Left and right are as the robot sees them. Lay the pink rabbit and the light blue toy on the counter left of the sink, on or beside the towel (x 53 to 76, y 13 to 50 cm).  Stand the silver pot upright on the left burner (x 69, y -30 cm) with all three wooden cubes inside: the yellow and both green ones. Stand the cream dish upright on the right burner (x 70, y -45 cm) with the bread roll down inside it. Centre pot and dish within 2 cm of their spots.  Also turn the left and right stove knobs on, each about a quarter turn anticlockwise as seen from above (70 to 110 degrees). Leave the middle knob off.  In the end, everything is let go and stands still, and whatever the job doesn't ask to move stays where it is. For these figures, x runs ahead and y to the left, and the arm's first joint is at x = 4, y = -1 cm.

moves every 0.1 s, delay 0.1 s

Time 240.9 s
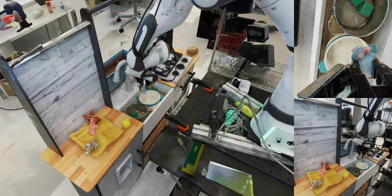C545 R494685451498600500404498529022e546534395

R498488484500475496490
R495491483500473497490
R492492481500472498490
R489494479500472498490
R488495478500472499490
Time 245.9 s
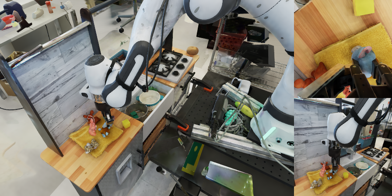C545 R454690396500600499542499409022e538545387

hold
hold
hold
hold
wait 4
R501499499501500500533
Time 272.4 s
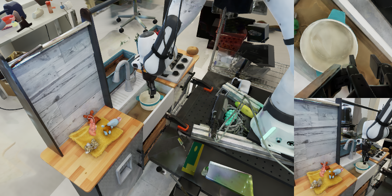C545 R505696449507600494522493403030e558539415

R502499498
R502499498
R502499498
R500511500
R497522503500499500500
R498530502
R498538502
R498540502
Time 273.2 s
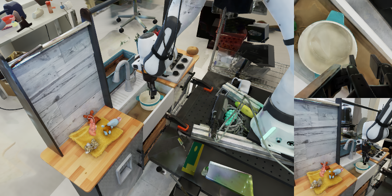C545 R506699448509599493522491403030e557541415

R497538502
R496530504502499502500
R495526505502499502500
R494523506502499503500
R493521506502499503500
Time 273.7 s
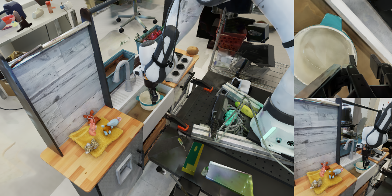C545 R507707447510599493522491403030e556547416

R494521505502499503500
R495522504
R496522503
R496521503
R495518504
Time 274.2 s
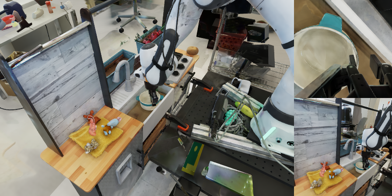C545 R508710447509599493522491403030e555549417

R494515505
R494513505
R494512505
R494512505
R496511504
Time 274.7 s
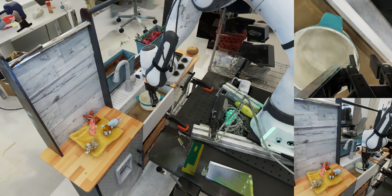C545 R507712447508600494522492403030e555551417

R497508503
R499505502
hold
hold
R500497500
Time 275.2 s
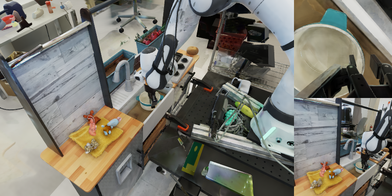C545 R506715448507600495523494403030e554554417

R501497500
R501497499
R501498499
R501498499
R501498499
R501498499
R501498499
R501498499500500499470
R501498499500500499470
R501498499500500499474
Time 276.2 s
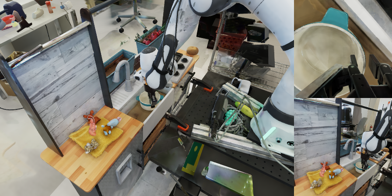C545 R506715448507600495523494403013e554553417

R501498499500500499484
R504487497500500499493
R507477495499501499495
R507464495499500499495
R506454496500499500495
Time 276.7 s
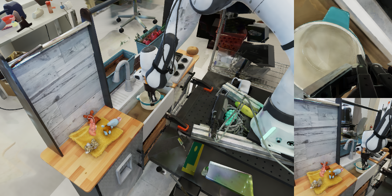C545 R506711448507600495523494403006e555549416

R505439496500496501495
R505429495500493502495
R504420495501491503494
R502412498501490505494
R504409500501489505495
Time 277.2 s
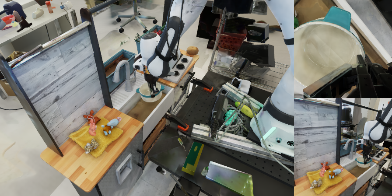C545 R505686449504600498532497405006e562531412

R510413500501488504495
R519426516501490503495
R525438530500492502495
R526461540500495502495
R524479544499497502495
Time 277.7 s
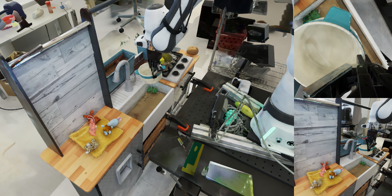C545 R512662459502600501542501409006e574515409

R520492543
R510498530
R505500531
R504502534498500502495
R506503541498500502495
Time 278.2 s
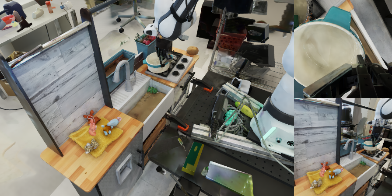C545 R519659470502600502543501410006e579513412

R503505534498500502495
R505506537497500502495
R506506540497500502495
R508506545498500503495
R504506537498500503495
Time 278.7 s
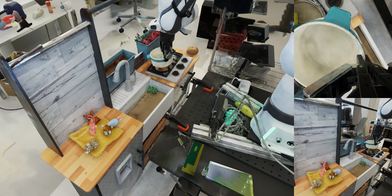C545 R526659484503600501543500410006e582517417

R505506538498501503495
R506506540498501503495
R508506545498500503495
R505506536498500503495
R507507538498500503495
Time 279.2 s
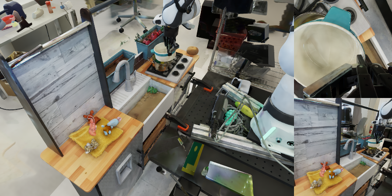C545 R531659496502600501543500410006e585520421

R508507541498500502495
R510507546498500502495
R506507538498501503495
R506507540498501503495
R508508542498500503495
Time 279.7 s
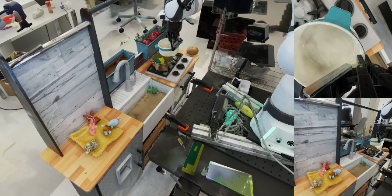C545 R537659509503600501543499410006e587526426

R510507547499500503495
R506508539499500503495
R506509540499501503495
R506510543498500503495
R508509549498500504495
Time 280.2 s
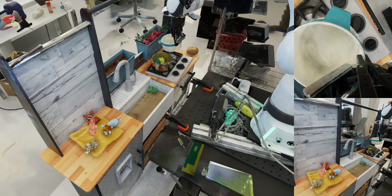C545 R542659521504600501543499410006e589532431

R505509541498500504495
R505519539499501504495
R503529536499501504495
R499540527499500504495
R497546520499500504495
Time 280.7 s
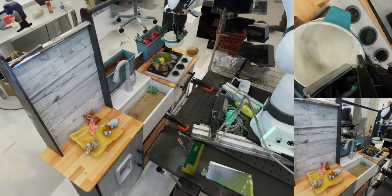C545 R546662532503600501543499410005e589542435

R496539513499500503495
R496535509499501503495
R496529507500500503495
R496525506501500503495
R496523507501500503495
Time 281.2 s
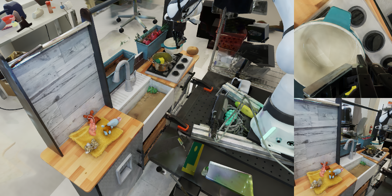C545 R546674532503600498543497410005e588552438

R496521508501500503495
R496520509502500503495
R495516509502500503495
R496515508502500503495
R496515507502500503495
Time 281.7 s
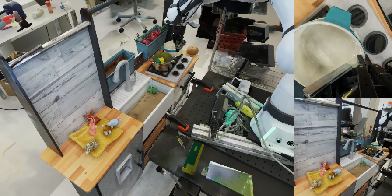C545 R546678532503600498543497410005e588554439

R497516507502500503495
R497517506501500503495
R497515506
R497513507
R497510508502500503495
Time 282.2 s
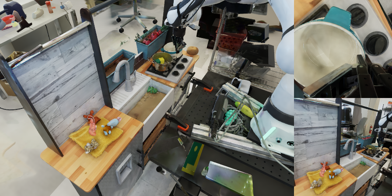C545 R546681532502600498543497410005e588556439

R497509509502500503495
R497508508502501503495
R497508508
R497508506
R498506504
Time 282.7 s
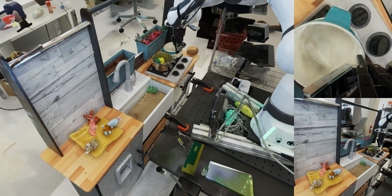C545 R546682533500600500543499410006e588557439

R498505502
R499504500
R499503499
R500502498
R500502498
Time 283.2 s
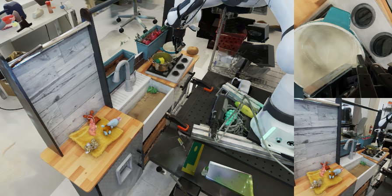C545 R546682534500600500542500409006e588559439

R500502498
R500502498
R500502498
R500502498
R500502498
R500502498
R500502498
R500501498499500499525
R500501498499500499525
R500501498500500499523
R501496502500500500514
R502479504501500500505
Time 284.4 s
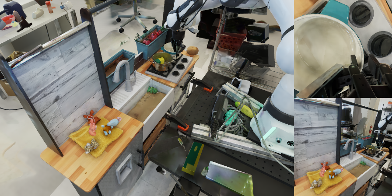C545 R545685532500600499543499410031e588559439

R503467502
R508460503502498499500
R514456503502495499500
R526466509505489497540
R536477514507485495540
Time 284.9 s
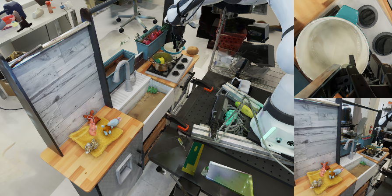C545 R546676538500600503546503411034e589556439

R542488518510481494540
R542495518511479494540
R543499518512478494539
R542499516512479494530
R531497509508484496521
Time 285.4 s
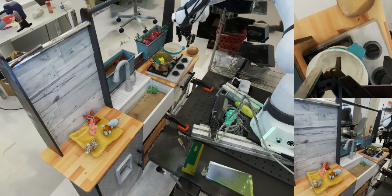C545 R561675548505598520566512426079e593553440

R527497507506486497512
R523497507506487497500
R522498508506488497500
R521499506505489497500
R515500503503492498500
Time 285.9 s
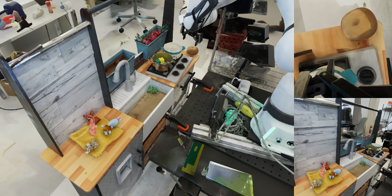C545 R570676553505596528577514438091e597553440

R512500502503493499500
R510501502503494499500
R509501501503494499500
R509502501503494499500
R509502501503494499500
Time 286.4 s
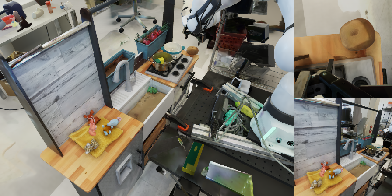C545 R574677556505594532581515444091e599554441

R510501501503494499500
R509501501503494500500
R507500499502496500500
R504499498501497500500
R502498497
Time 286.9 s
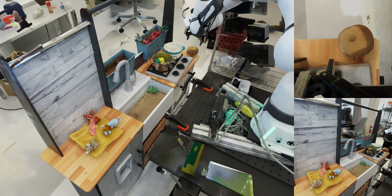C545 R577678557504594535584516447091e600555441

R500498496
R500498496
R500498496
R501498496
R501497496
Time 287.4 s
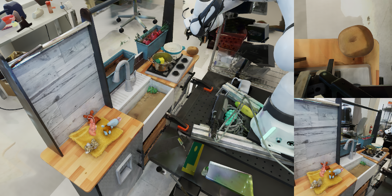C545 R577678557504593536585516449091e600555441

R500497497
R499496497
R499496498
R499496498
R500498499
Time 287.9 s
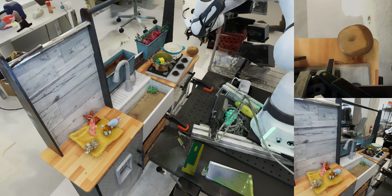C545 R577677556503593536585516449091e601554441

hold
hold
hold
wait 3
R501511509503494497500
R502521518506489494500
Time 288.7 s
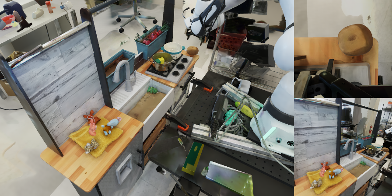C545 R577678556504593536586515451091e601556442

R503532523508485492500
R504540528510483491500
R502544528509486494500
R498542528507491496500
R496530525505494498500
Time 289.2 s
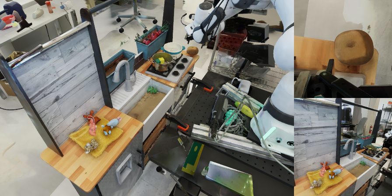C545 R579689561505591541593511464091e601566442

R496524523505496499500
R496522519504497499500
R496517515503498499500
R497518514
R497517513
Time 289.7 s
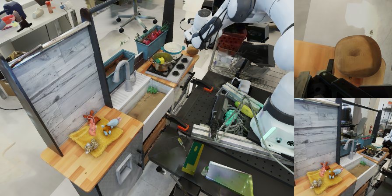C545 R580695564505590544593511466091e601577442

R496516512
R496514510
R496514509
R497515508
R497516508
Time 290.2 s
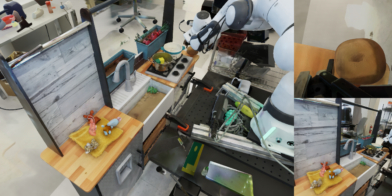C545 R579697566506589544594510467091e601583441

R498515507
R498513506
R497510505
R497508504
R497506503
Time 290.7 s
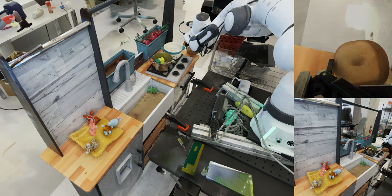C545 R580700567506589545594511467091e601589440

R497506502
R497504503
R497501504
R498498504
R498497503
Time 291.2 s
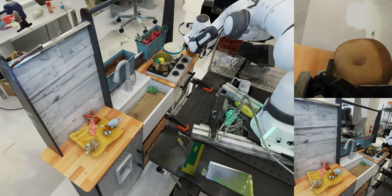C545 R579702568505589545594512467091e601591440

R499497502
R499498500
hold
hold
hold
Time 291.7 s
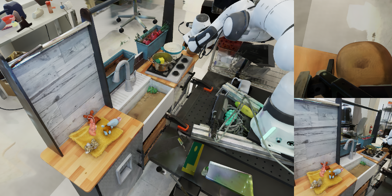C545 R579701568505589545594512468091e601592439

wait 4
R501500499500500500460
R501499499500500500460
R501499500500500500460
R501499500500500500460
R501500499500500500460
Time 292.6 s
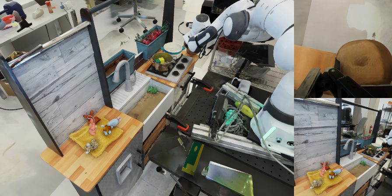C545 R579701568505589545594512468073e601592439

R501500499500500500460
R500500499500500500460
hold
hold
hold
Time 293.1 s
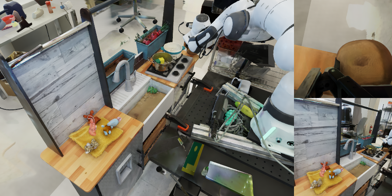C545 R579702568505589545594511468073e601592439

hold
hold
hold
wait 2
R500488498
R500478495
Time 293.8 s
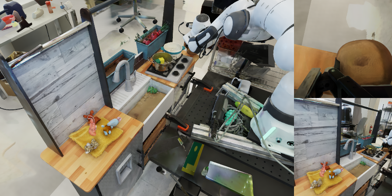C545 R579701568504589545594512468073e601589440

R501465495499501500490
R502455496498502500490
R502442496495504501490
R501434494493507503490
R493432488489509504490
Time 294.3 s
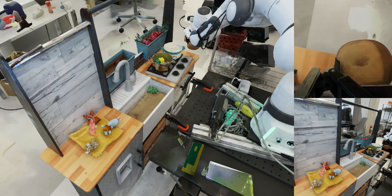C545 R579687569504589545593513465073e601574442

R483433482486511506490
R469451476486510506490
R460468474488509506490
R458484474490508505490
R457496476491508504490
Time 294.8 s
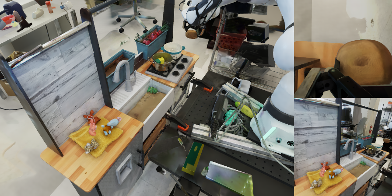C545 R569668563502595531586514452073e599557442

R456499478491507503490
R457499481492507503490
R456496484493507503490
R456494488493507503490
R457494491494507503490
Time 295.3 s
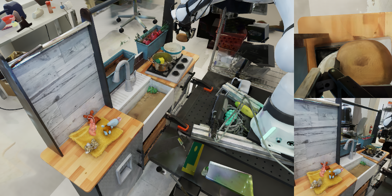C545 R551669552501598520581511443073e592556440

R459501494494507504490
R462511497495507504490
R473524504497505503490
R484535510499503502490
R492530513
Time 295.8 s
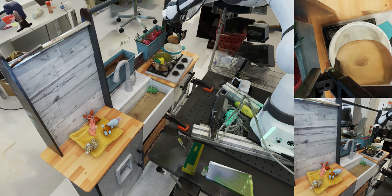C545 R540674547499599515578510438073e588561439

R498530513
R499526511
R499520510
R498517510
R497515511
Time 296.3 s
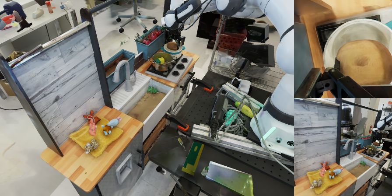C545 R541682547499599514577509437073e587569439

R497513511
R497510511
R497509510
R498509510
R499510509
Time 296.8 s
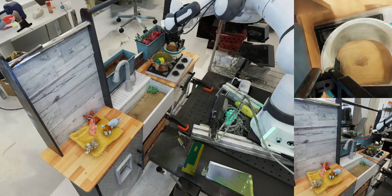C545 R540686547499599514577510437073e586573439

R499511508
R499510508
R499507509
R499504510
R499502510
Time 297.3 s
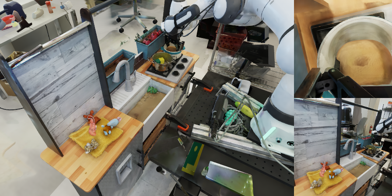C545 R540689547499599514577510437073e586576439

R499501510
R499501509
R499500510
R499496510
R500496509
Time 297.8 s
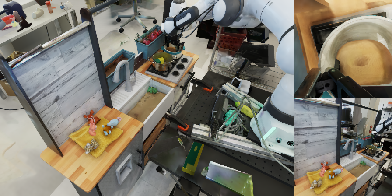C545 R540690548499599514577510437073e586578439

R501495507
R501495505
R500495504
R500495502
R500495501
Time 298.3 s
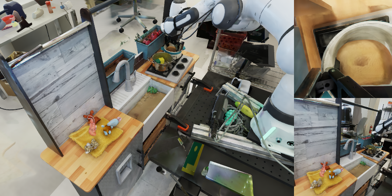C545 R540690549499599516577511437073e586580438

R499496500
R499497499
R499497499
R499497499
R500497499
R500498499
R501498499
R501498499
R501499498
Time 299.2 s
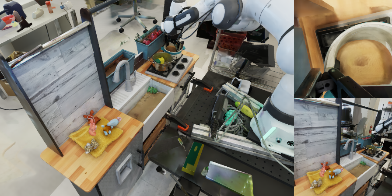C545 R540689550498599516577512437073e586580438

R501500498
R501500498
R501501498
hold
hold
hold
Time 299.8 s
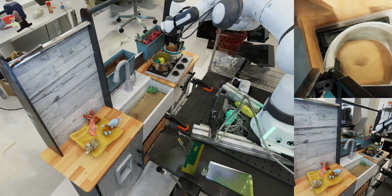C545 R540689549499599515577511437073e586580438

hold
hold
hold
R501500500500500500514
R502500499500500500514
